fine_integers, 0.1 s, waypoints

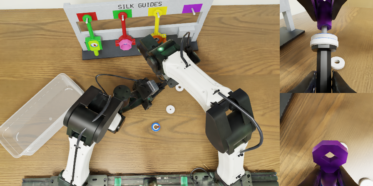R 379 -105 118, 23 -40 -89, -88 -47 -2, 17. L 349 -48 61, 47 -86 -18, -88 -48 -2, 15. Camera 43 39 904, 32 -1 -95, -2 -100 0
37912,-10501,11818,24398,-14674,6086,1738,34945,-4751,6094,17243,-10486,14553,1531

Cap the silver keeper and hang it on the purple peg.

38113,-10508,12017,24252,-14654,6429,0,34740,-4947,5894,17286,-10442,14473,0
